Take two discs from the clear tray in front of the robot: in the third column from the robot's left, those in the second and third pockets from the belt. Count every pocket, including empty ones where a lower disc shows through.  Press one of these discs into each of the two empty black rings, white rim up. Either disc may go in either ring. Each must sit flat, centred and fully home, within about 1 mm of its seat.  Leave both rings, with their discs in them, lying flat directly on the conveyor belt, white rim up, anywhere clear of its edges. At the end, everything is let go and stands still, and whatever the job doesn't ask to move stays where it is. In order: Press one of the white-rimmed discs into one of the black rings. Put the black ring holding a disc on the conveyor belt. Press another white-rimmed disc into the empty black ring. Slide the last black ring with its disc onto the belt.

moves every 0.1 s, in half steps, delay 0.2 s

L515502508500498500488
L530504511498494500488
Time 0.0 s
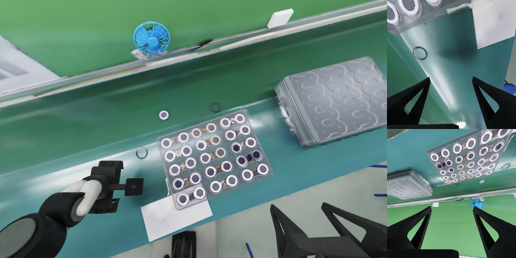C575 R547572231497583556400498497090e590567147 L441627235500600498500498400089e386538183

L554506523500492500481
L567508529500492500488
L570510523497492497494e541534568
L570508523497492497488e546530565
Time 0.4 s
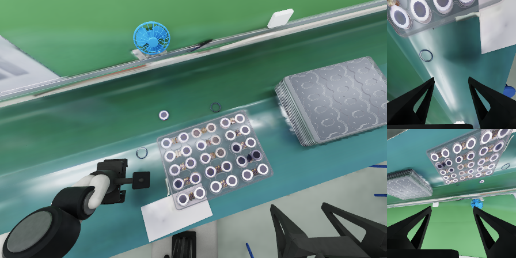C575 R547572231497583556400498497090e590567147 L446627240498600501505501400068e389543190

L566504535502490500488
L576506535502492499493
L552504523500494498500
L552508517498494500500
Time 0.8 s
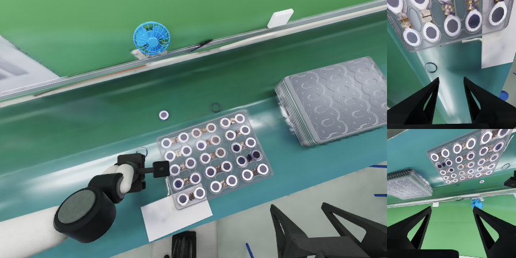C575 R547572231497583556400498497090e590567147 L459628245499600499512499401051e398550202

L556510524498490500500
L575508531499490498500
L556506516499494498500
L552506517498494500500
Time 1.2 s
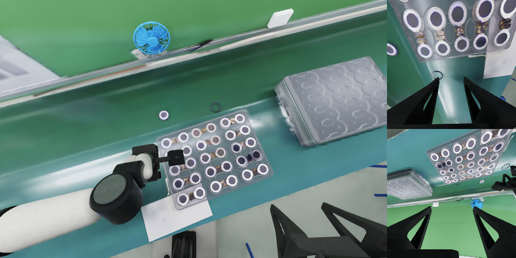C575 R547572231497583556400498497090e590567147 L469629251499600500517500402051e407555210

L558508522498490500500e560514533
L573508530500490498500
L556502514
L551502521500494500500
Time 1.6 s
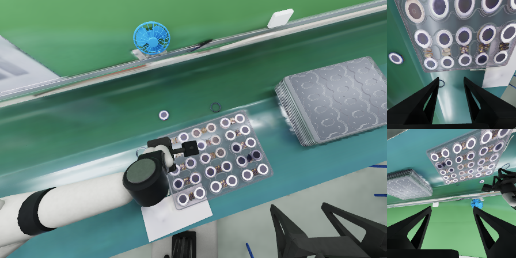C575 R547572231497583556400498497090e590567147 L480631256500600500523500403051e417560216

L557506528500490502500
L571506530498488500500
L560496517
L553506517500496498500
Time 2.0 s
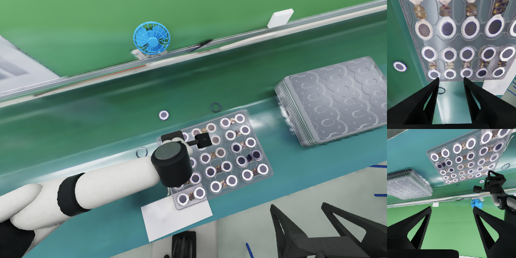C575 R547572231497583556400498497090e590567147 L489632262499600500529500404051e429561221

L556516524
L570518527500496500500e584490510
L556510514e562484507
L539518508
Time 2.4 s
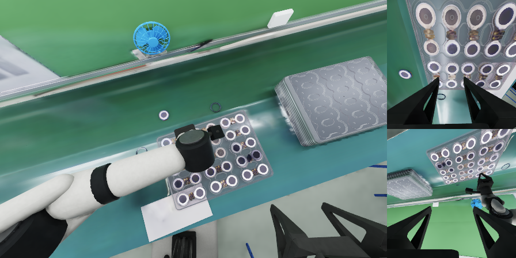C575 R547572231497583556400498497090e590567147 L497633266499600500533501406051e439561223

L531530508
L523538506
L527532500
L523524499
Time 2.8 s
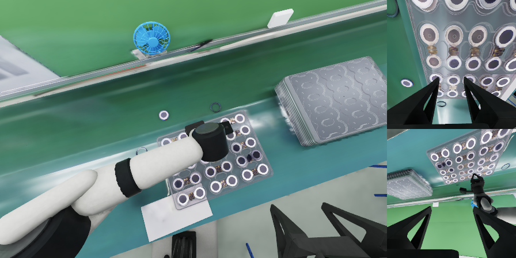C575 R547572231497583556400498497090e590567147 L506638271499600501534501406051e450560224

L515518496
L510518492e516492500
L506518493e513490499
L503514495
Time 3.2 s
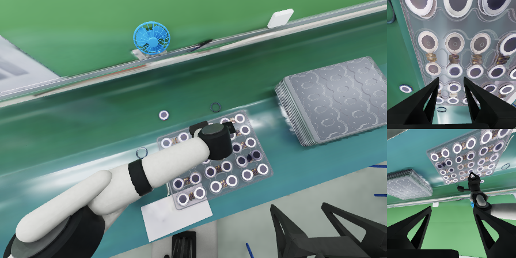C575 R547572231497583556400498497090e590567147 L509642272500600502534502406051e454561224

L506506499
L505510497
L502512499
L502510500
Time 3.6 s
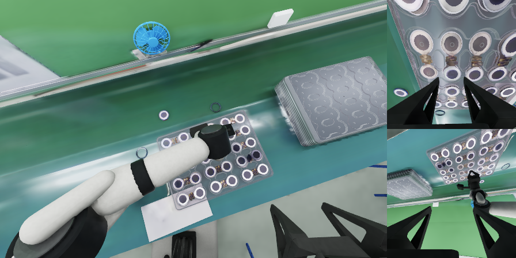C575 R547572231497583556400498497090e590567147 L509645270500600500534500406051e456561223

L505508497e511492498
L505506497e511488498
L505504495
L506498499
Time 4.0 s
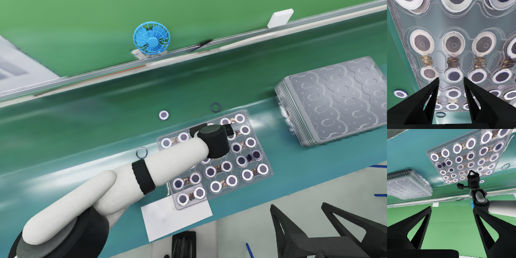C575 R547572231497583556400498497090e590567147 L509646271500600501534501406051e456561223

L505500497
L505500497
L505500497
L505500497
hold
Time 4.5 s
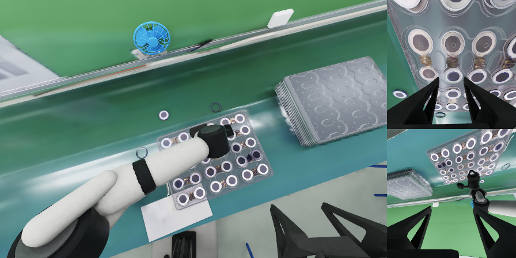C575 R547572231497583556400498497090e590567147 L509647271499600501533501406051e457560223

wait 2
L499502498
L499504496
L497506495
L497506497
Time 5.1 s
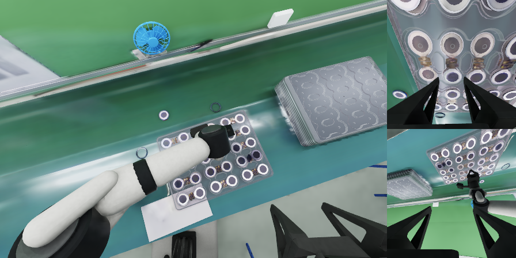C575 R547572231497583556400498497090e590567147 L510647271499600501533501406051e457560223

L500508498
L499510498
L499510498
L498510500e506492499
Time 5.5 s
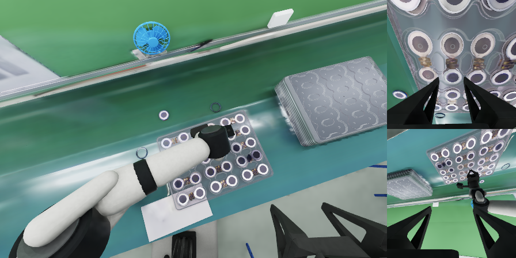C575 R547572231497583556400498497090e590567147 L510647271500600501533501406051e457560223

L496510501e508490500
L498506500
L503498505
L504502501
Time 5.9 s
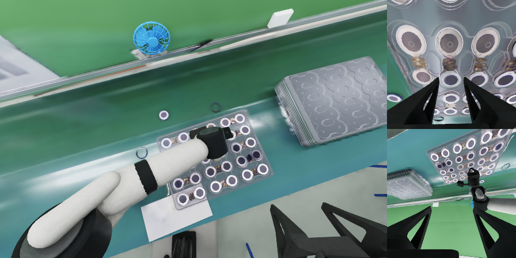C575 R547572231497583556400498497090e590567147 L509650270499600500533500406051e458560223

hold
hold
hold
hold
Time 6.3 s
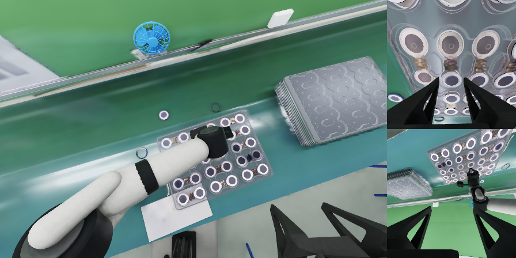C575 R547572231497583556400498497090e590567147 L509650270499600500533500406051e459560223

L500500500500500500484
L500500500500500500484
L498500500500500500491
L500500500500500500494
L498500501500500500494
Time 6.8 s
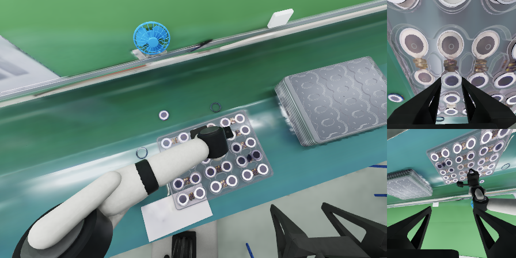C575 R547572231497583556400498497090e590567147 L509650270499600500533500406041e458560223

L500500500500500500494
L500488500500500500504
L500476500
L494452499
L486436499
L454450501
L428472501
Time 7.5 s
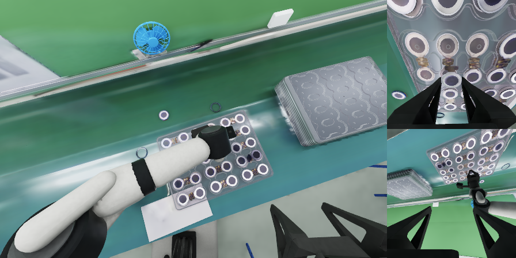C575 R547572231497583556400498497090e590567147 L510644269501600500532500405041e456557223

L412486497e426472500
L410494497e429470495
L418492501
L418494497
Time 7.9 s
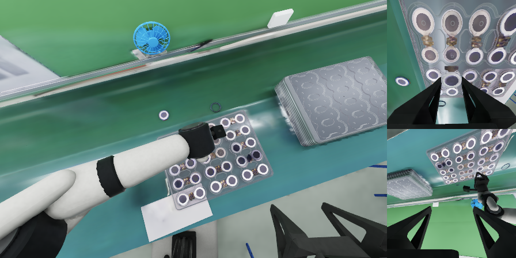C575 R547572231497583556400498497090e590567147 L500639268500600500533500406041e446553224

L443498496
L445500497
L440498494
L422498489
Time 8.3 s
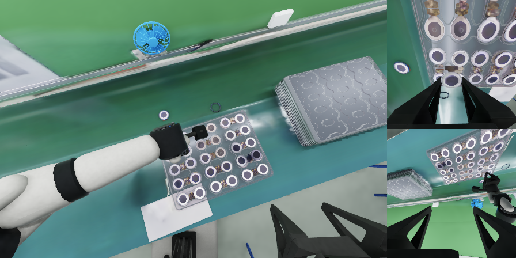C575 R547572231497583556400498497090e590567147 L485638267500600501533501406041e432549222

L439500496
L446498493
L443500488
L423500487
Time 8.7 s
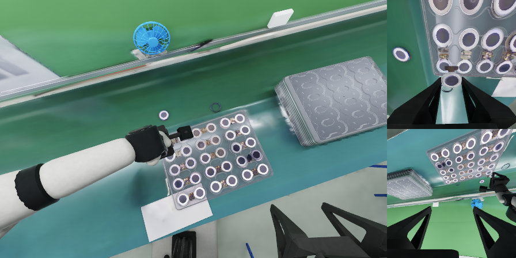C575 R547572231497583556400498497090e590567147 L474638267499600502534502406041e424545219

L439500496
L445500497
L447504491
L433506490
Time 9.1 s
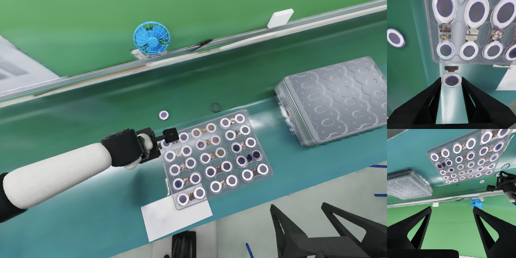C575 R547572231497583556400498497090e590567147 L463638265500600501534501406041e416542215

L443504496
L464508495
L473514493
L475516492
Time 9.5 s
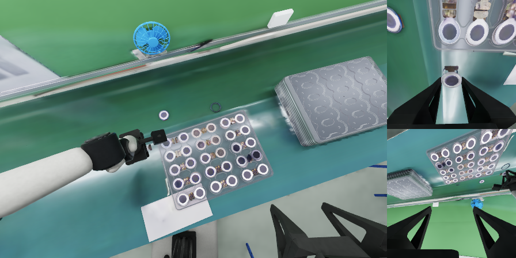C575 R547572231497583556400498497090e590567147 L452639264500600501534501406041e411540212

L475514494
L479514493
L485512492
L489512495
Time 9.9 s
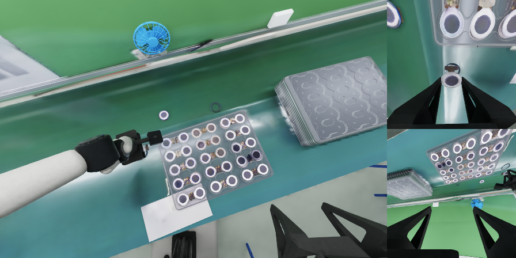C575 R547572231497583556400498497090e590567147 L449641264500600502533502406041e410539211

L493512496
L495514497
L497514497
L494514499
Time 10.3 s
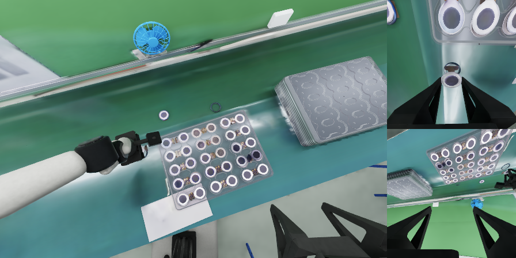C575 R547572231497583556400498497090e590567147 L448642263500600502533502406041e409540210

L496510499
L499508498
L498506500
L500504498
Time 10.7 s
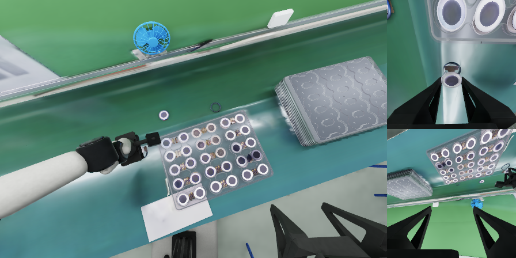C575 R547572231497583556400498497090e590567147 L447644263500600501534501406041e409541210

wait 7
L500508500
L500516500
L500520498
L504518501
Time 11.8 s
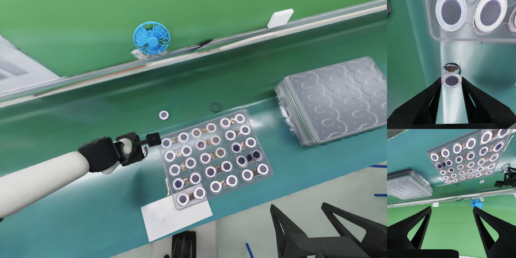C575 R547572231497583556400498497090e590567147 L447645263500600501533501406041e409542211

L503514503
L503510503
L501508504
L501508504
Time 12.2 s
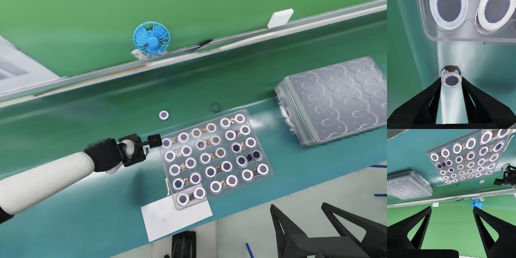C575 R547572231497583556400498497090e590567147 L447649262500600500534500406041e410545211

L501508502
L503506503
L503504505
L501502504
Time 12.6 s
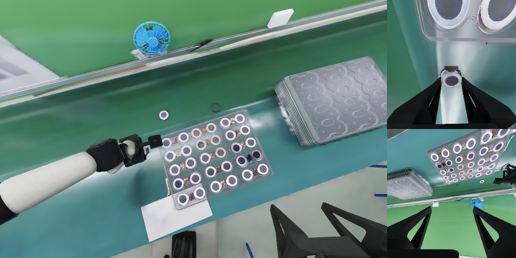C575 R547572231497583556400498497090e590567147 L447651262500600500534500406041e410546212

L501498504500500498514
L501498504500500498513
L501498504502500500510
L501496504
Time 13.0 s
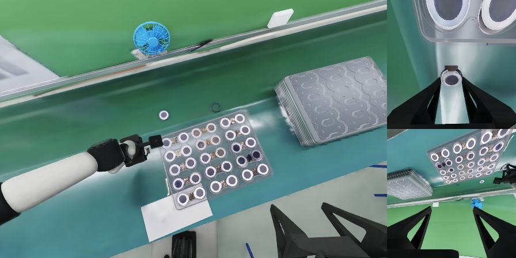C575 R547572231497583556400498497090e590567147 L447652262500600500533500406048e410546212

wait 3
L500494500
L500488500
L500484500
L500482500
L499488498
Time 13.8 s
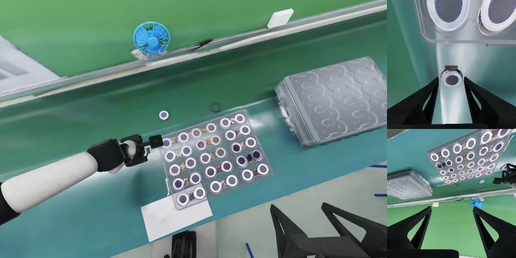C575 R547572231497583556400498497090e590567147 L448651262500600500533500406053e410546212

L499494496
L501498494498498500478
L501500494496498499478
L499506494498500500488
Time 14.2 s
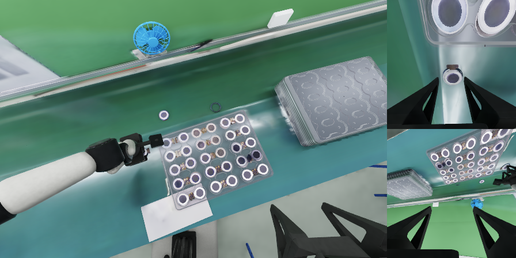C575 R547572231497583556400498497090e590567147 L448649263500600501532501405048e410545212

L499510496
L499512496
L499514498
L497516497
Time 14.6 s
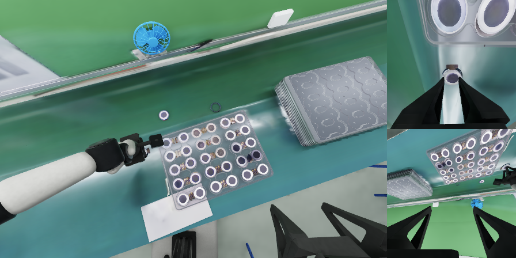C575 R547572231497583556400498497090e590567147 L448649263500600501532501405030e410545212

L500514498
L502512499
L502512499
L502512499
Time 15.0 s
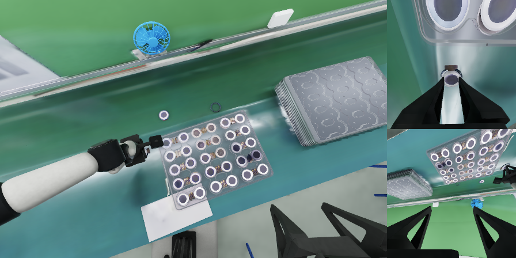C575 R547572231497583556400498497090e590567147 L448652262500600500533500406030e410546212

L502510499
L502508500
L502508499
L500500500
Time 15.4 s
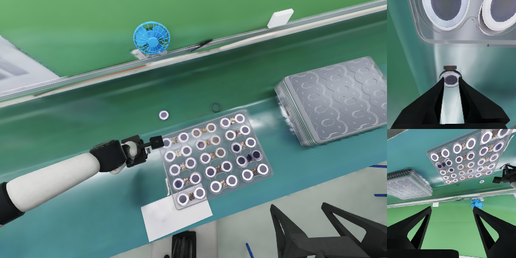C575 R547572231497583556400498497090e590567147 L448653262500600500533500406030e411547212

L500492502
L501488504
L500486502
L500486500
L502490499498500500532
L499494498498498500532
L499502496498498500519
L497508497
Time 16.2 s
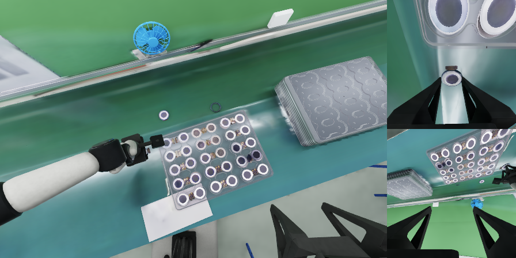C575 R547572231497583556400498497090e590567147 L449651263500600501532501405051e411546212

L497508495
L499508498
L497512495
L497512497
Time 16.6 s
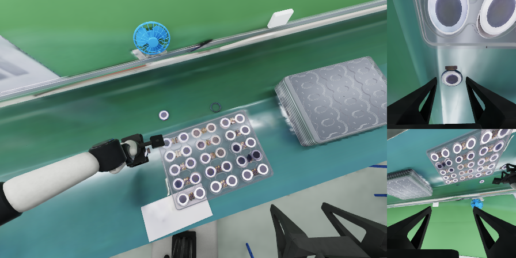C575 R547572231497583556400498497090e590567147 L448651263500600501532501405061e411546212

L501508496
L500506498
L500504498
hold
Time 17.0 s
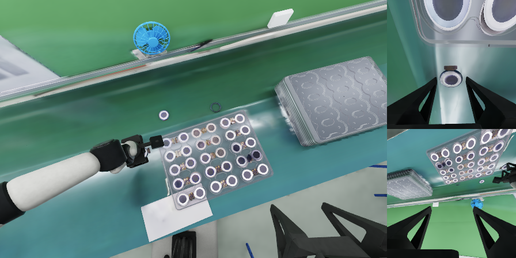C575 R547572231497583556400498497090e590567147 L448653262499600500533500406061e411547212

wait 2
L498504501
L495506503
L497506503500500500480
L502502500500502498480
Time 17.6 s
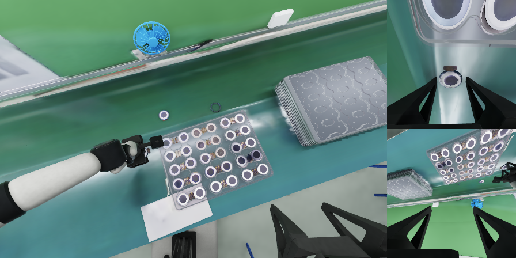C575 R547572231497583556400498497090e590567147 L447654262499600500534500406061e411548212

L504500499500502498490
L502500500500502498494
L498500500500500500494
L500500500500500500494
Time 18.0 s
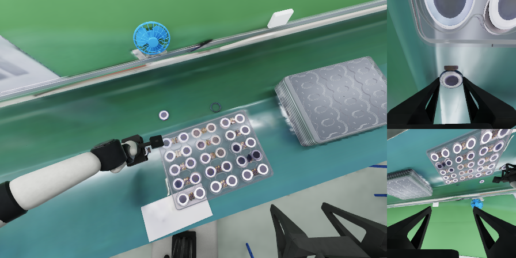C575 R547572231497583556400498497090e590567147 L447654262500600500533500406048e411548212

L500488502498500500504
L497476503
L489472530
L482472557
L481482551
L492488551
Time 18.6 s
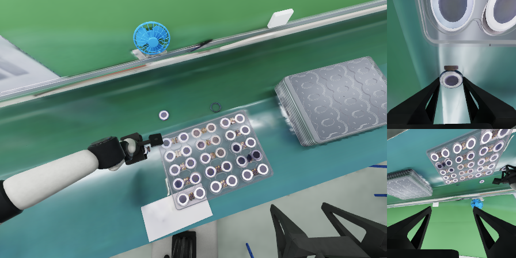C575 R547572231497583556400498497090e590567147 L447652263500600499533499406048e411546212

L494496558
L482494574
L491498545
L496506542
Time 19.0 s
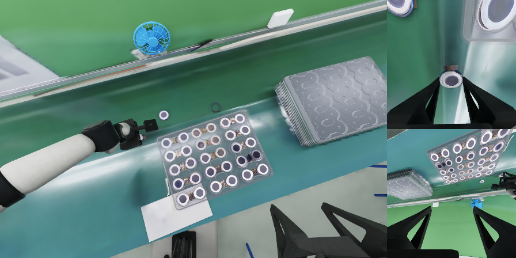C575 R547572231497583556400498497090e590567147 L442649276499600500533500406048e415546215

L494514552
L485512562
L493524546
L503538530
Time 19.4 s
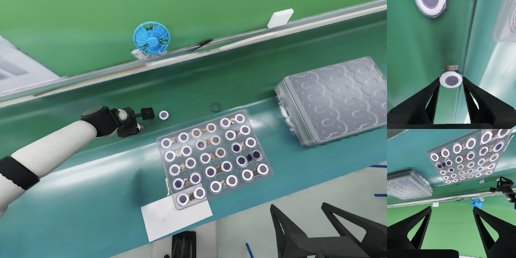C575 R547572231497583556400498497090e590567147 L437650290499600501534501406048e422549219

L510540511
L511532498
L511520497e504516501
L507512498e498512500
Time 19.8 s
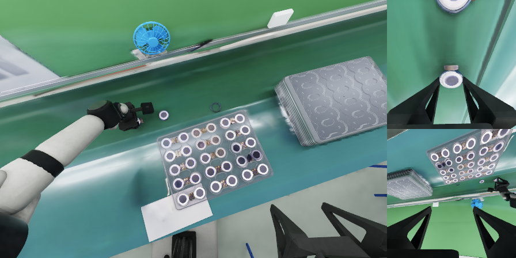C575 R547572231497583556400498497090e590567147 L436655296499600501534501406048e430555222

L501508494
L503504495
L505502497498500500515
L505500497498500500515
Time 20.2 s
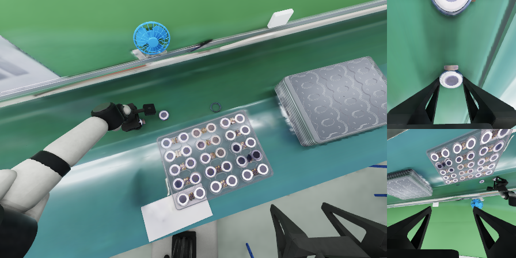C575 R547572231497583556400498497090e590567147 L437658296499600501533501406048e431557222

L503490497498500500511
L501478496
L499454494
L490432491
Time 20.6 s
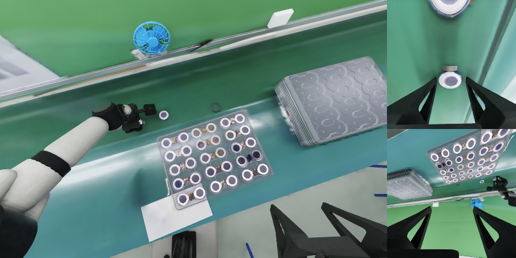C575 R547572231497583556400498497090e590567147 L437658296500600501533501405061e431557222

L484426482
L480432471
L480452472
L481466483
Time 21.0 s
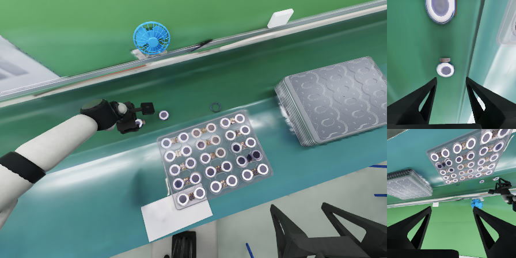C575 R547572231497583556400498497090e590567147 L438647291500600499531499405061e423549219

L487482493
L497492497
L498498501
L498498501
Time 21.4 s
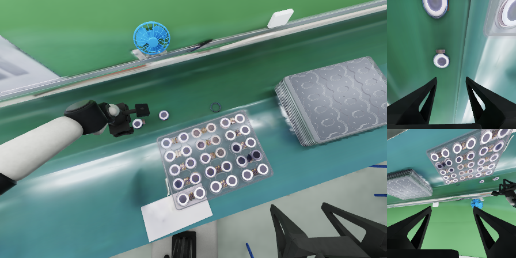C575 R547572231497583556400498497090e590567147 L436641288500600499532499405061e418544217

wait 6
R501500502e500500500
R503502505499504504500e500502502
R508504510498508508500e501504502
R512506517495512511500e501504504
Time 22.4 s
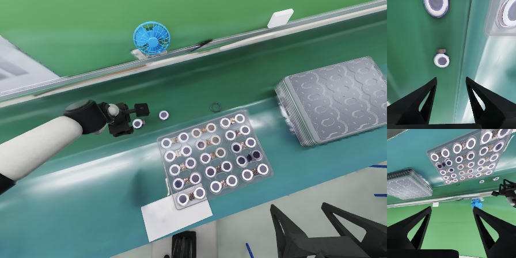C575 R547572231497583556400498497090e590568147 L436641288500600500532500405061e418544216

R515506522494514515500e502506509
R518506529493518519500e503508511
R521508534493520521500e502510511
R522510536492522523500e503510511
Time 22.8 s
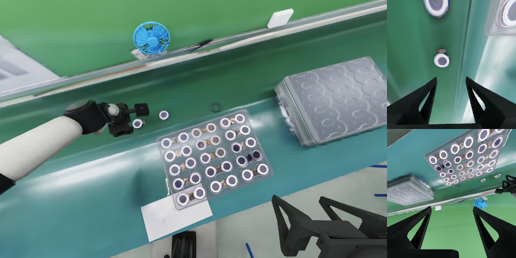C575 R549574234494585552401490506090e590569148 L436641288500600500532500405061e418544216

R524514539492526525500e501512513
R523516541491528527500e503514515
R522520544489528530500e502514517
R520524546489528530500e501514521
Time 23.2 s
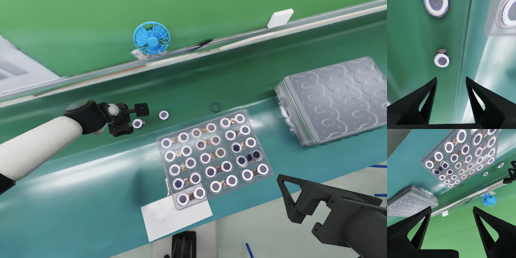C575 R553578241489588547406476523090e591571151 L436641288500600500532500405061e418544216

R517530547487528530500e501516523
R511534548484528531500e500518527
R507536549484528531500e499516529
R499538547484526531500e499516529
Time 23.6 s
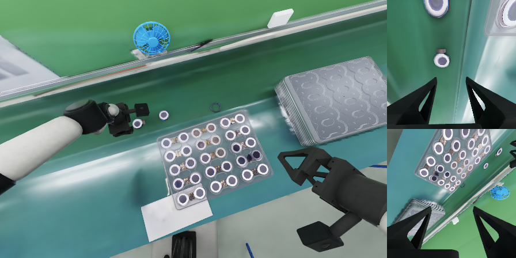C575 R557585250479589539420461545090e591574155 L436641288500600500532500405061e418544216

R491542545481526528500e497516530
R483546543479526528500e496516534
R476546541480522524500e494514534
R468550538480520524500e493512535
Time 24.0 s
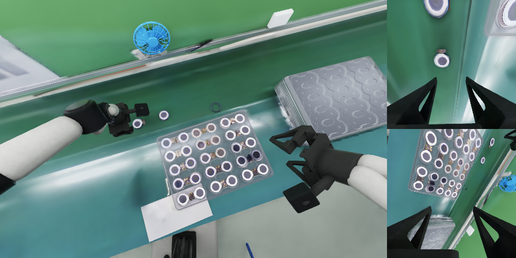C575 R556596259467589530439455565090e591577160 L436641288500600500532500405061e418544216

R459550533478518521500e491510537
R452550527477518517500e491508537
R445548524478514515500e489508538
R440546516479512511500e489506538
